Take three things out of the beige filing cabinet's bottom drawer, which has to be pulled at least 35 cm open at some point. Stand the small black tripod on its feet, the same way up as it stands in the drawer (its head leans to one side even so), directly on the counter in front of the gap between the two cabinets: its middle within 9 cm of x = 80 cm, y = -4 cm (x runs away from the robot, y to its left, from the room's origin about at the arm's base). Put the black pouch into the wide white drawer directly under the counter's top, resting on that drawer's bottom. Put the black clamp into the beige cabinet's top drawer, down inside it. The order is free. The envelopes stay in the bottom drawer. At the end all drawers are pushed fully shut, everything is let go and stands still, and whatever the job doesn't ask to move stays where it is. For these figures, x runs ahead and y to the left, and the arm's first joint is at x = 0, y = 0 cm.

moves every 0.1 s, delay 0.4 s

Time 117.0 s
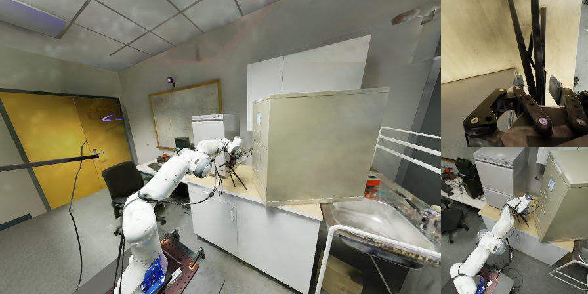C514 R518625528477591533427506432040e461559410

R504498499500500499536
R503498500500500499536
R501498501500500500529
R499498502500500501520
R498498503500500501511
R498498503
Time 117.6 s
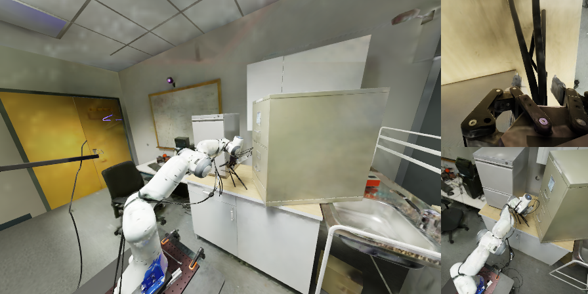C514 R519625528479592533427507432051e461559410

R499499502
hold
hold
hold
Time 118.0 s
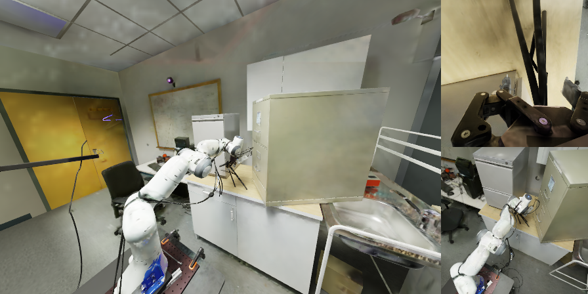C514 R519625528479592533427508432076e462559410

hold
hold
hold
hold
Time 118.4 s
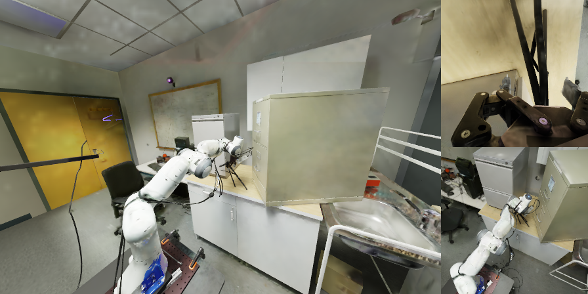C514 R519625528479592533427507432076e462559410

hold
hold
hold
hold
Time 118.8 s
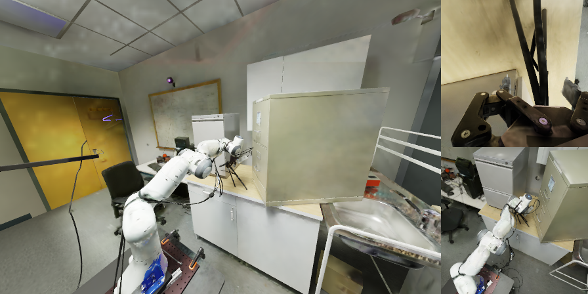C514 R519625528478592533427507432076e462560410

hold
R504487494
R508473489
R510461485
R512453482
R508453478
R504456475
